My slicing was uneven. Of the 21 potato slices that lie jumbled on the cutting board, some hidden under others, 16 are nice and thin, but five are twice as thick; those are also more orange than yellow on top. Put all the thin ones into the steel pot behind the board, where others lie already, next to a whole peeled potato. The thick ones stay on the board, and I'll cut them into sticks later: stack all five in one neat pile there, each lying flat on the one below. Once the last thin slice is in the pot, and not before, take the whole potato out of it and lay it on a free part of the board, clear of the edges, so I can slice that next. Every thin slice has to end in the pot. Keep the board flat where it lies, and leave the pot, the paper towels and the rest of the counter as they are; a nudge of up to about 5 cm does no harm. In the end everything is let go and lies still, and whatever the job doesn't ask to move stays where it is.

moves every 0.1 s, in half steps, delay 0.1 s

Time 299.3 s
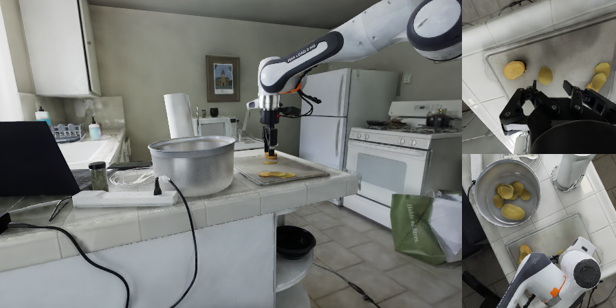C512 R539552477500600498508498400071e621465391

hold
hold
hold
hold
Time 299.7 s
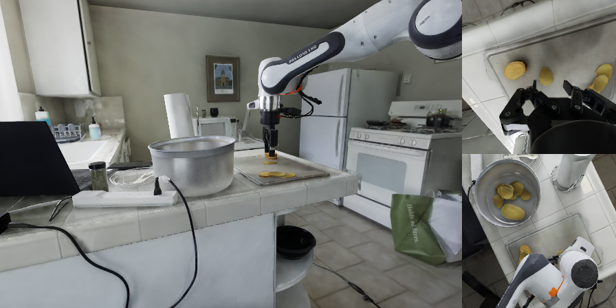C512 R540552477500600500509500400071e622465391

hold
hold
hold
hold
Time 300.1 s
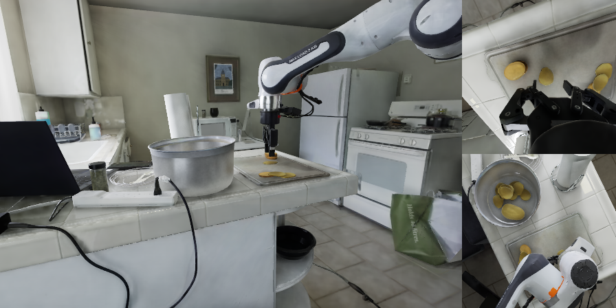C512 R540552477500600500507500400071e622464391

R496516503
R497530505
R495540507
R493544509
R492542511
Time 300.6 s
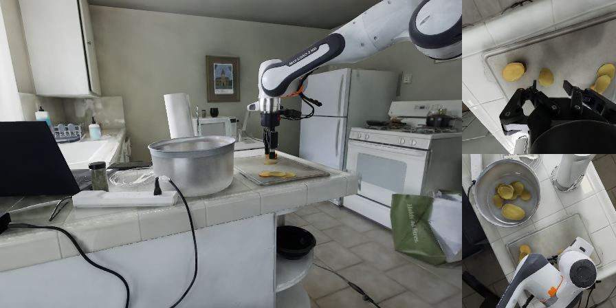C512 R540555477500600500507500400071e622465391

R492536511
R492530511
R494524511
R493520509
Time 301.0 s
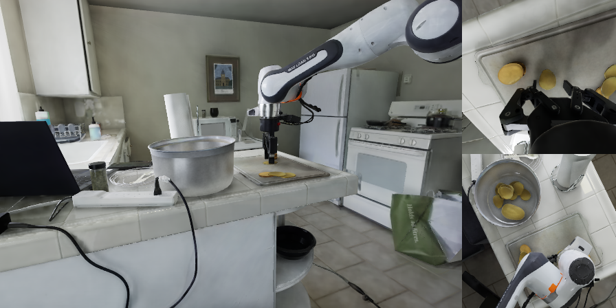C512 R539560477500600499507499400071e621467392

R495518509
R495518509
R497518507
R497516507500500500494
